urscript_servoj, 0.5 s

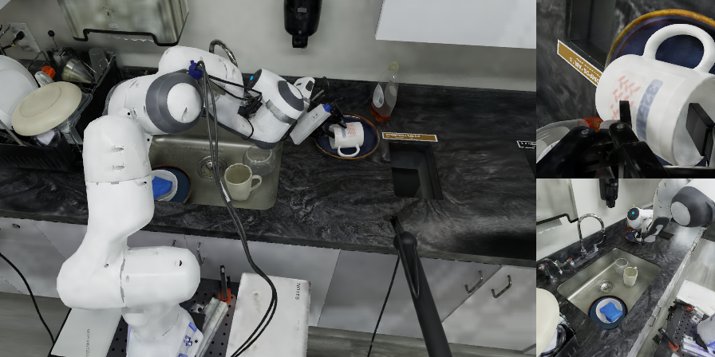R joints 12 40 -44 -105 -49 160 9, 643 -397 92, 19 -75 -64, -17 61 -77, 47. Camera -263 -297 944, 62 9 -78, 14 -99 0
servoj([0.2087, 0.6937, -0.7669, -1.8294, -0.8525, 2.7889, 0.1545])
rq_move(120)

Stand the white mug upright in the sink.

servoj([0.1713, 0.7170, -0.7344, -1.7852, -0.8176, 2.7893, 0.1200])
rq_move(247)
